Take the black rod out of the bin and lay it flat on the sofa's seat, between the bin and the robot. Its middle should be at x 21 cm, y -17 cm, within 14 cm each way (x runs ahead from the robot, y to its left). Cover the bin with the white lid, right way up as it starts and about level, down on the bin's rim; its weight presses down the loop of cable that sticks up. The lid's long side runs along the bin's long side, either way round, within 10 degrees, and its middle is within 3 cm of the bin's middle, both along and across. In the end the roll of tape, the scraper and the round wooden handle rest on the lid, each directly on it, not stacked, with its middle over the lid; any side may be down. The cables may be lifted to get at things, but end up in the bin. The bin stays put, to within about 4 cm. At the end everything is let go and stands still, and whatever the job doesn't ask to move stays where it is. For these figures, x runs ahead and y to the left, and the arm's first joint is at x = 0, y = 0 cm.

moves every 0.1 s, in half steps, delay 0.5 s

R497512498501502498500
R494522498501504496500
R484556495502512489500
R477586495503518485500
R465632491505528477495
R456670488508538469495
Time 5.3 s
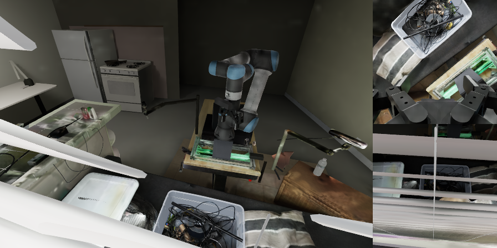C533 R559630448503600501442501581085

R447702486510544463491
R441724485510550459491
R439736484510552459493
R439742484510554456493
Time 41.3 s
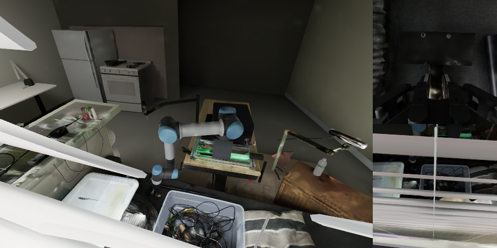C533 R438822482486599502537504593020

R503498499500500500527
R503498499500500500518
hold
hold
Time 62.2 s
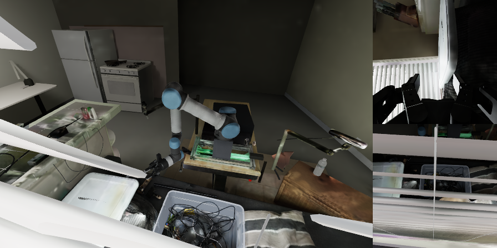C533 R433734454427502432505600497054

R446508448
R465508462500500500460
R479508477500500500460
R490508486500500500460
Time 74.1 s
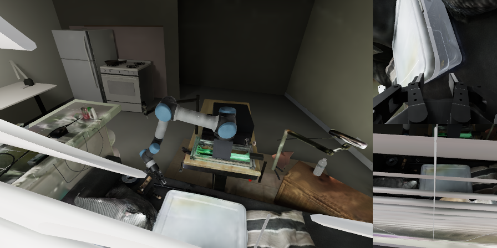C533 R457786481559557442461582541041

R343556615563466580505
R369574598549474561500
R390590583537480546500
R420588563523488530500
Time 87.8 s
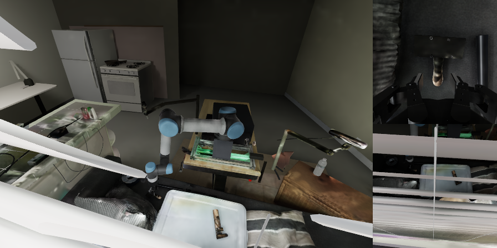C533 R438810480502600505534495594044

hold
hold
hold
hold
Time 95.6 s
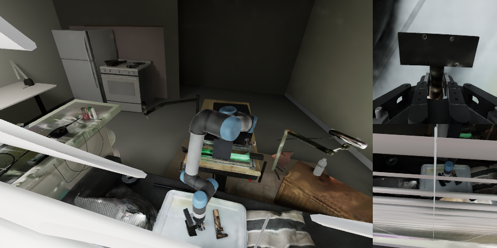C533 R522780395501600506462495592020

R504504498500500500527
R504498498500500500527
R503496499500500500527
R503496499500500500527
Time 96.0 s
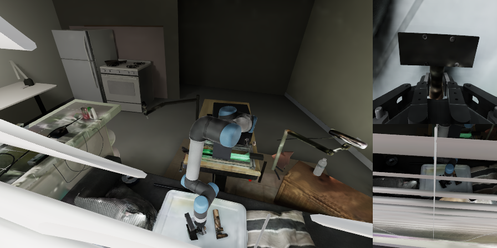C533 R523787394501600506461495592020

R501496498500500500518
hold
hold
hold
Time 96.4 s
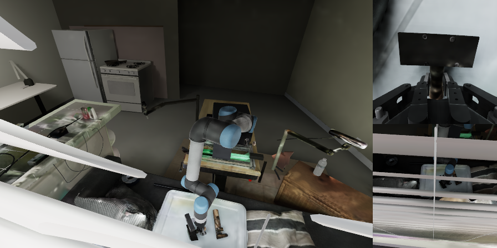C533 R523788394501600506461495592025

hold
hold
hold
hold
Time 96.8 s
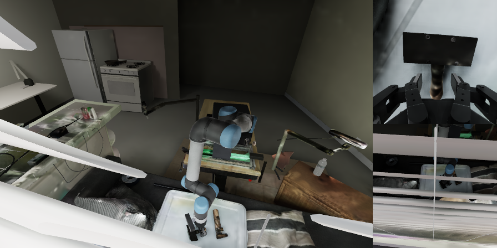C533 R523788394501600506461495592047

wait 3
R501488503
R499474502
R493438507
R486408510
R456404534
R428410558
R386436593
R352462620
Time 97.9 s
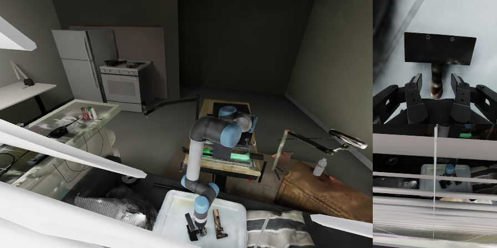C533 R523786394501600506461495592047

R324480643500500500505
R308492656500500500505
R299498664500500500506
R295502669500500500506
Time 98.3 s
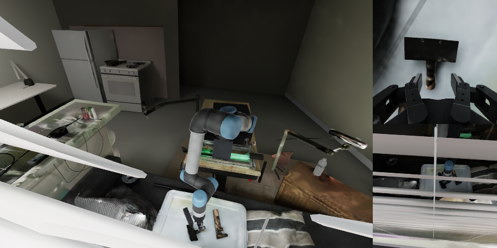C533 R519776397501600506461495592047

R292504670
R293504673
R293506673
R293506673
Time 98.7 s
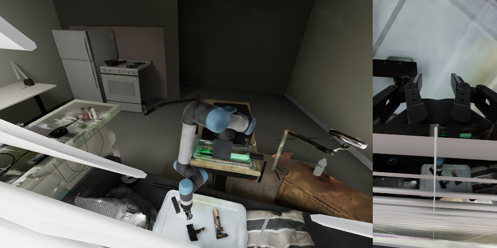C533 R500772413502600506461495592049

R295508674500500500506
R295510674500500500506
R295510674500500500508
R295510674500500500508
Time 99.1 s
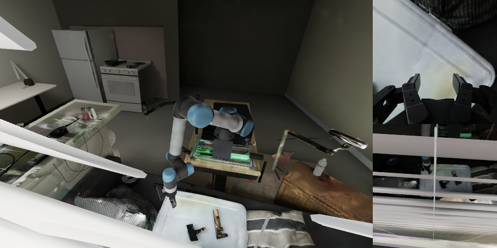C533 R476772432502600506461496592053

R296510675
R295510677
R295512677
R296512675
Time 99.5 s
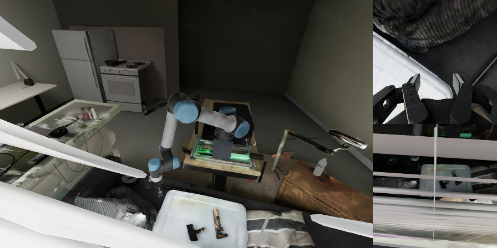C533 R451772452501600505461496592056

R301518671501502498506
R304522668501502498506
R318556656501502498507
R331586647500500500507
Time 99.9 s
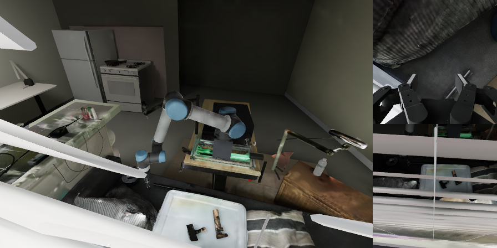C533 R426773472501600505461496592061

R366632620
R397670598
R431686569
R456690548
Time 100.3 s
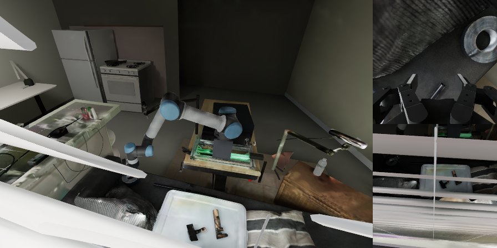C533 R402774491501600505461496592064

R475662531
R488630521
R496590514
R501558510
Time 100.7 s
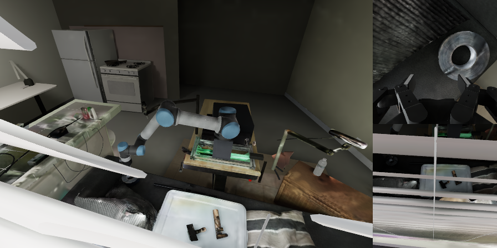C533 R384786506501600505461496592068

R502534508
R503522507
R504514505
R504510505
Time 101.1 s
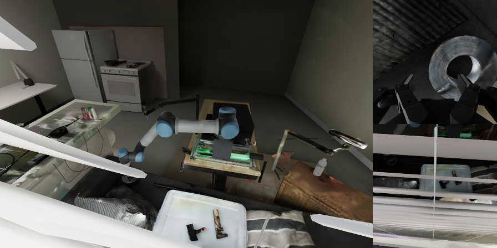C533 R379805510501600505461496592068

R503506502
R502502501
hold
hold
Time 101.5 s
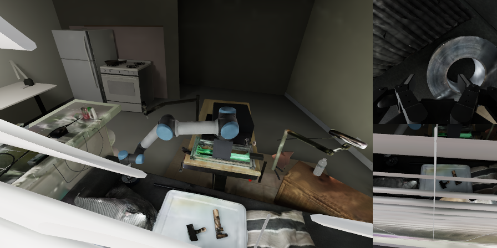C533 R379810511501600505461496592068

hold
hold
R500512500
R501524503
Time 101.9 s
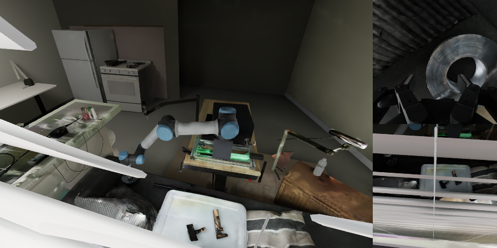C533 R379811511501600505461496592068

R502548504503500499500
R503566507
R504570508
R504570508
R504556505
R502544504
R501530503500500500460
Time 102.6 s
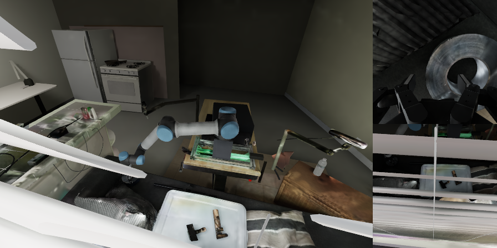C533 R379814512501600505461496592068

R501522503500500500460
R501512503500500500460
R501506503
R502502501500500500460
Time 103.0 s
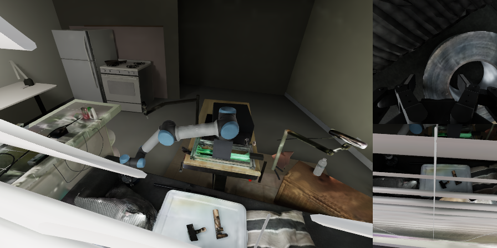C533 R380822512502600506461495592068

R502500501500500500460
R500494500500500500460
R500486500500500500460
R501470498
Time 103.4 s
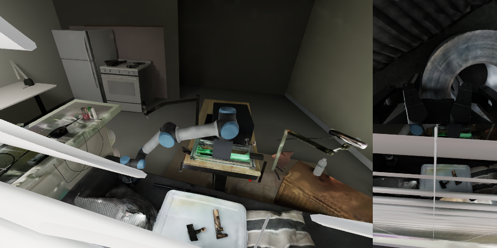C533 R380824512502600506461495592046

R499454497
R495444497
R492438497
R489448498
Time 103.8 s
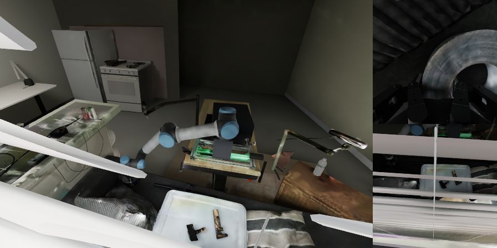C533 R380824513502600506461495592040

R489460498
R488472497
R488478497
R487482498
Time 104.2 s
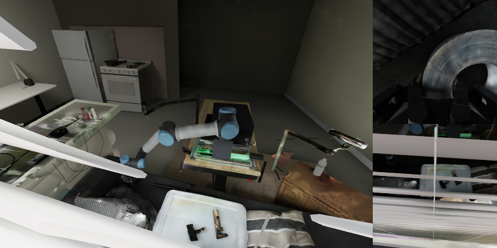C533 R381821512503600506461496592040

R488484497
R489486498
R491490499
R496494499
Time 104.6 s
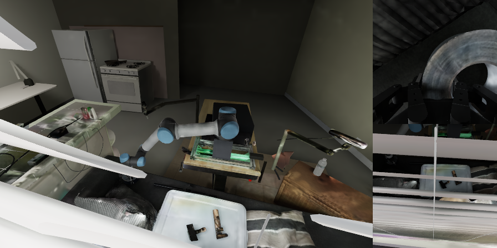C533 R381818512503600506461496592040

hold
hold
hold
R503504499
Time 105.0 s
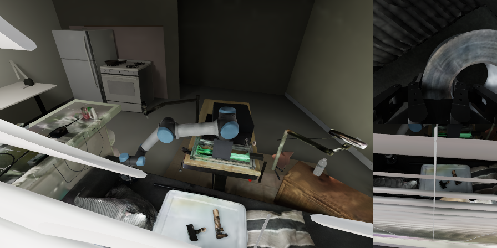C533 R380816512502600506461495592040

R503504499
R503504499
R503504499
hold
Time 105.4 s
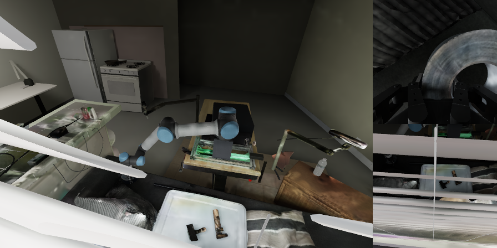C533 R379815512501600506461495592040

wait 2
R504492498
R507478497
R515442491500498500490
R519406486500496500490
R523366479500492500490
R528338473500490500490
R544322459500488500490
R558312448500486500490
R588322428499482502490
R609336414499480502490
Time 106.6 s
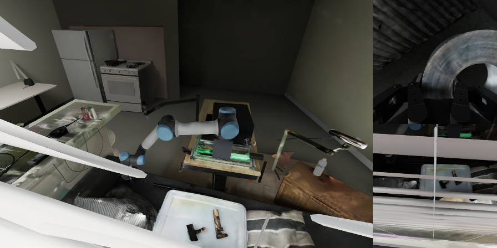C533 R382811511502600506461495592040

R639368395499478502490
R661396383500476500490
R672430376500476500490
R677454372500476500490
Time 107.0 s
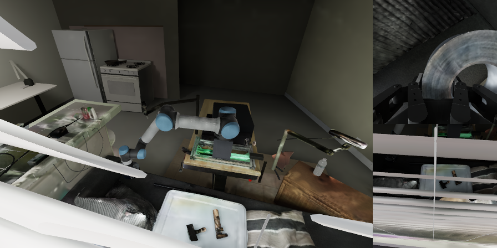C533 R387792507503600506456496590040

R685472368500474500490
R689482361500474500490
R694486357500474500490
R699490353500474500490
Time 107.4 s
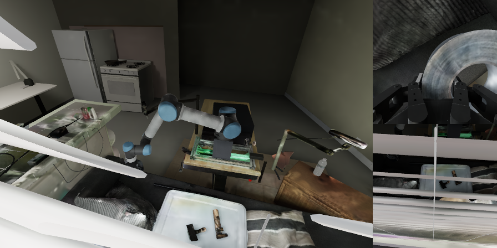C533 R402775495502600506449496586040

R700490352500474500490
R702492353498474499490
R702492353498474499490
R703492351498474499490
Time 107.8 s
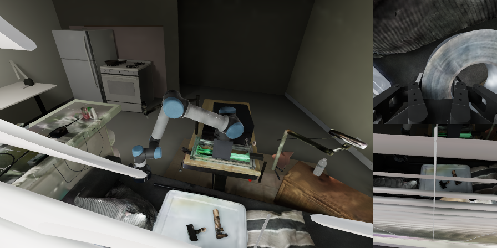C533 R424772479502600506440496580040

R703494351498472499490
R703494351500472500490
R702494353500472500490
R700494352500474500490
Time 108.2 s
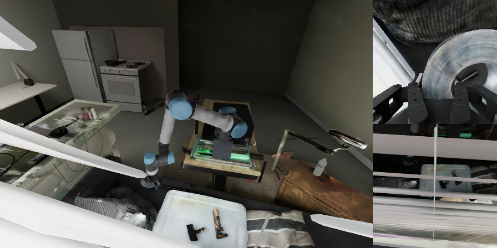C533 R448772461502600506432497573040

R684500365498476499490
R668506376498480499490
R637536401498484499490
R609566421500490500490
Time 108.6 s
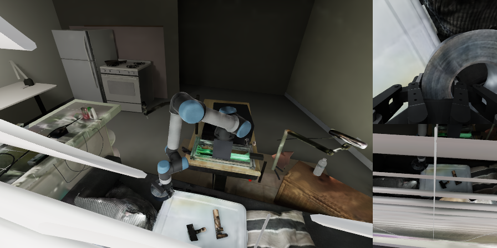C533 R472771443502600506424498565040

R577582448500494500490
R552590465
R530582479
R517572489
